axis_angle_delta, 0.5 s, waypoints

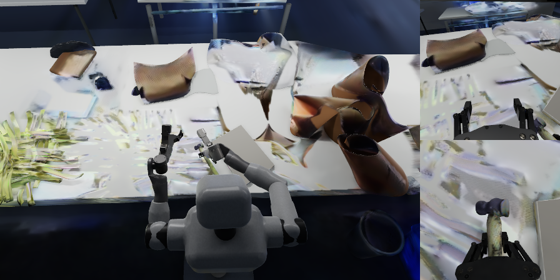R 536 78 68, 49 27 -83, 47 -88 -1, 24. L 572 231 245, 95 -14 -29, -15 -99 0, 72. Camera -177 43 1282, 55 -1 -83, -2 -100 -1

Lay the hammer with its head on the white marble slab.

right position: 2.3 -6.8 0.1; rotation: -0.78 -0.59 -0.23 0.9; gripper: 0.0
